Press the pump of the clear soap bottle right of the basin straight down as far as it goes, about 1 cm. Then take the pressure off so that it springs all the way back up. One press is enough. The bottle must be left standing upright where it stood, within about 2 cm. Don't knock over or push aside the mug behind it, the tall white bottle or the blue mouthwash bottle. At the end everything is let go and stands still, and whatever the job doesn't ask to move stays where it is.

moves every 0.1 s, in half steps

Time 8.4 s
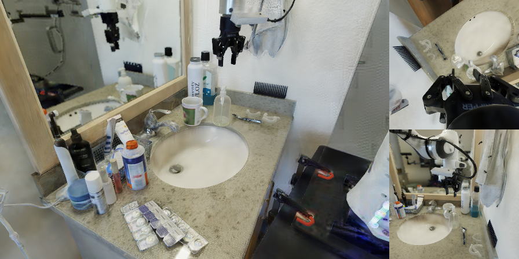C531 R532558467499600498415498447064e592455371

R505494486502502498528
R505498488502502498519
R505498488502502498510
R505498488
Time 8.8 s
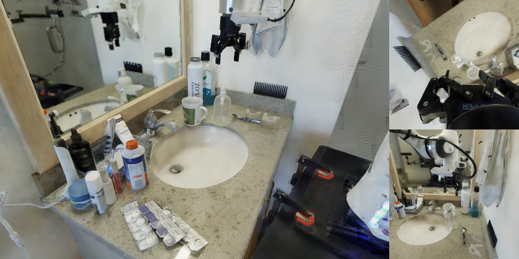C531 R532558467499600498415498447088e592455370

R505498490
R505496490
R506496494
R506496498
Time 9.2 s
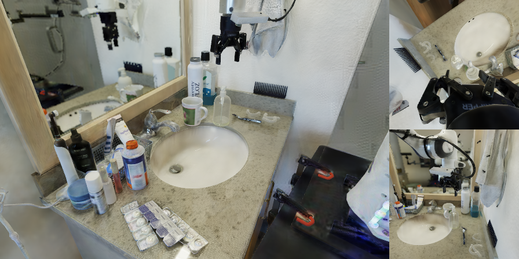C531 R532557466499600498415498448088e593454369

hold
hold
R498502504
R498504504
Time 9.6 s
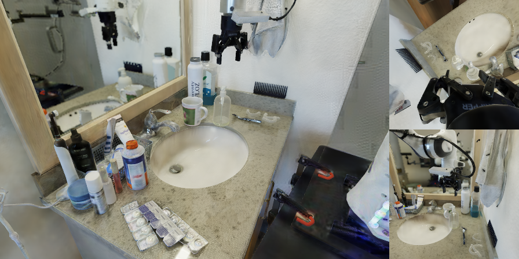C531 R533557465500600499415499448088e593454369

R496502504
R496502504
R496502506
R496502506
R498502504
R498502504
R498504504
R498504502
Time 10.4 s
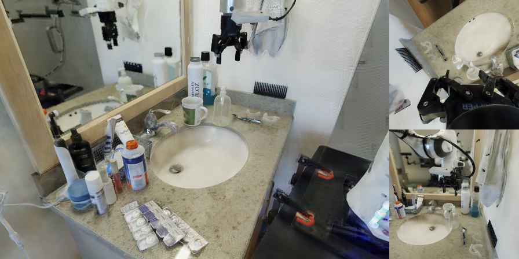C531 R532557465500600499415499448088e593454369

R497512512500500500474
R494522523500500500474
R490536531500500500460
R491548537500500500461
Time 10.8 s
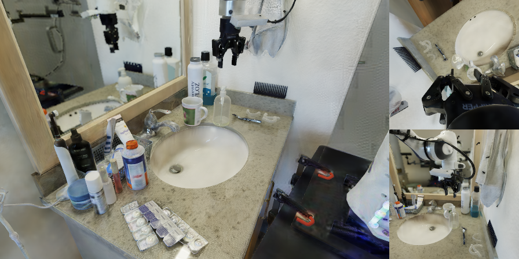C531 R532560467500600500415500448059e592455370

R491556537500500500460
R493560535498500500460
R494560529498498500460
R496560522498498500465
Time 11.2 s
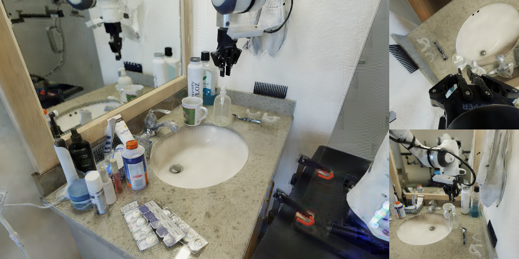C531 R531569470501600500415501448020e589458375

R497556518498498502475
R499550516498498502485
R501542512498498502495
R501536510
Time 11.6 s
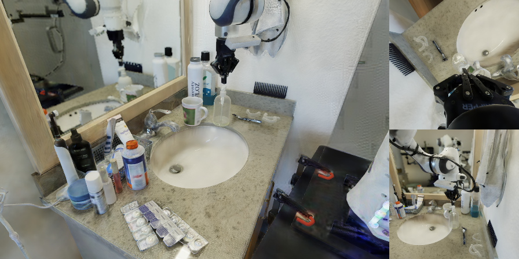C531 R530577471501600500415501448000e586460378

R502536506
R504536502
R508542497
R510550493
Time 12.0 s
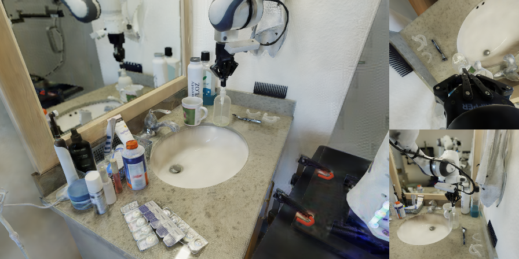C531 R530580471501600501415501448000e585461379

R511562491
R511572489
R513574487
R515576485494500500500
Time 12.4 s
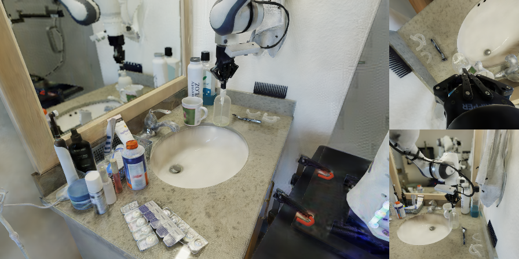C531 R530582471500600502415502448000e585462379

R515578483494500500500
R515580483494500500500
R513568485492500501500
R511558489492500499500
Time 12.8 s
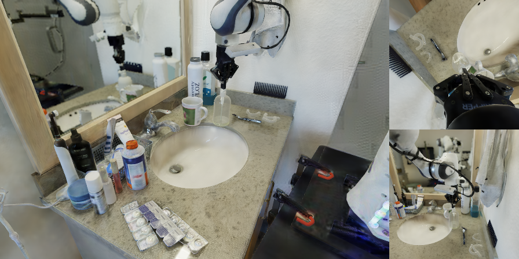C531 R530582471500600503415501448000e585461379

R510544493492500499500
R508530497492500499500
R508530495492500499500
R508530495492500499500
R508530495492500499500
R508530495492500499500
R508530495492500499500
R508530495492500499500
R508530495492500499500
R508530495492500499500
R508530495492500499500
R508530495492500499500
R508530495492500499500
R508530495492500499500
R508530495492500499500
R510520493492500499500
R509508491492500499500
R511492491492500499500
R511480489492500499500
R513464489492500499500
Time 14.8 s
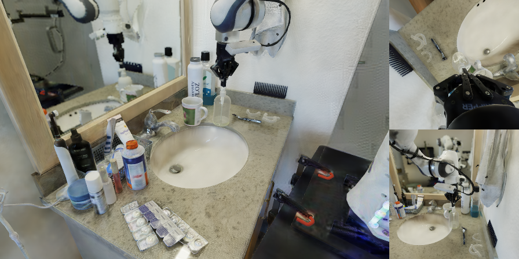C531 R530580471500600503415501448000e586460378

R513452487492500499500
R513432485492500499540
R513410483492500499540
R512400479494498500540
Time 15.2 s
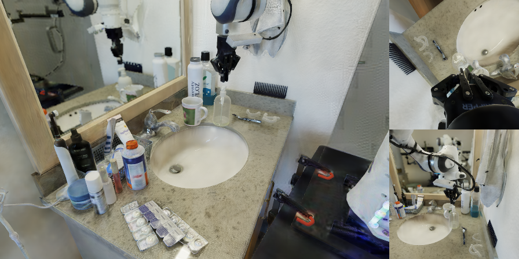C531 R530572470500600501415501448017e588458376

R512400475494498500540
R512420473496498500540
R510438473496498498540
R508462477496498498540
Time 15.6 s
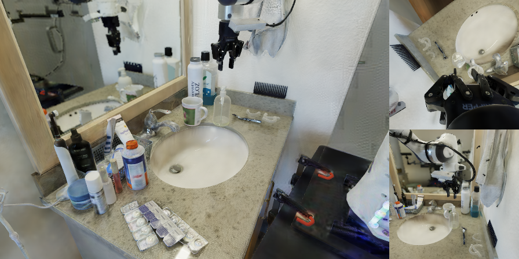C531 R531561469499600502415500448055e592455371

R508480479494498496538
R509490483494500496529
R509492485494500496519
R507492487496500498510
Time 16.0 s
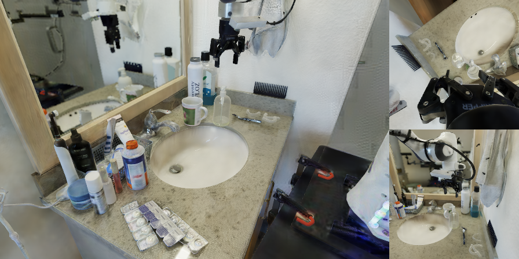C531 R531561468499600501415500447087e592455371

R507492487
R505490490
R503490492
R502492496
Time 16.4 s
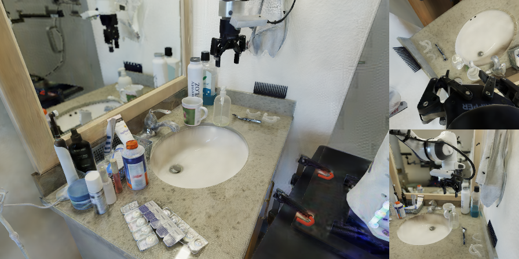C531 R532560466500600499415500447088e592455370

R500496498
hold
hold
hold
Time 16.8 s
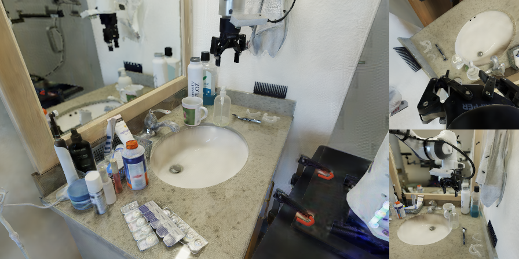C531 R532559466500600499415500447088e593454370

hold
hold
hold
hold
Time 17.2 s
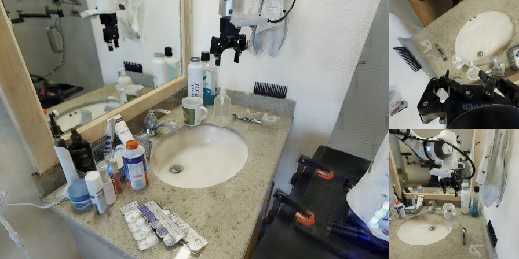C531 R532559466500600499415500447088e593454370

hold
hold
hold
hold
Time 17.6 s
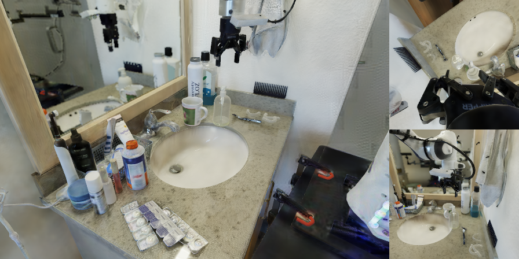C531 R532559466500600499415500447088e593454370

hold
hold
hold
hold
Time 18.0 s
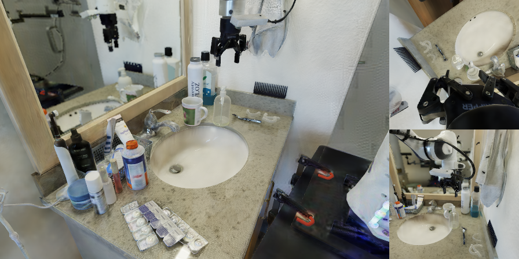C531 R532559466500600499415500447088e593454370

done
